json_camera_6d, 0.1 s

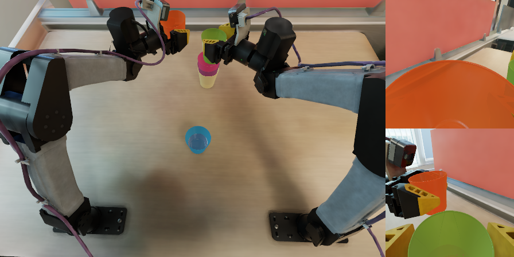R 63 -275 495, -74 -59 31, 67 -68 31, 72. L -44 -326 535, 77 -57 28, 63 69 -35, 71. Camera 553, -2 -41 -91
{"right": {"position": [0.063, -0.275, 0.495], "rotation": [-0.030, -0.437, -0.899, 0.670, -0.676, 0.306], "gripper": 0.072}, "left": {"position": [-0.044, -0.326, 0.535], "rotation": [-0.008, -0.452, -0.892, 0.632, 0.689, -0.355], "gripper": 0.071}}

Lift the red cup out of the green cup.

{"right": {"position": [0.059, -0.257, 0.533], "rotation": [-0.022, -0.418, -0.908, 0.669, -0.681, 0.298], "gripper": 0.069}, "left": {"position": [-0.048, -0.325, 0.534], "rotation": [-0.016, -0.429, -0.903, 0.638, 0.691, -0.340], "gripper": 0.069}}
